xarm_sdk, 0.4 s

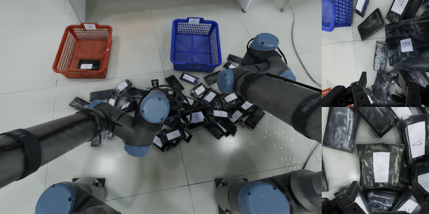R 446 -351 61, -11 -2 -99, -89 -44 10, 88. L 412 16 125, 58 1 -82, -82 -7 -57, 57. Camera 73 -1 753, 41 0 -91, 0 -100 0
right.set_servo_cartesian([445.6, -351.4, 60.7, 174.0, 1.5, -64.2])
right.set_gripper_position(850)
left.set_servo_cartesian([412.4, 16.4, 124.9, -144.9, -2.1, -86.3])
left.set_gripper_position(549)

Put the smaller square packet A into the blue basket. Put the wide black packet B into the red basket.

right.set_servo_cartesian([445.6, -351.4, 60.3, 174.0, 1.5, -64.2])
left.set_servo_cartesian([336.1, -85.4, 119.6, -136.0, -3.3, -85.2])
left.set_gripper_position(445)
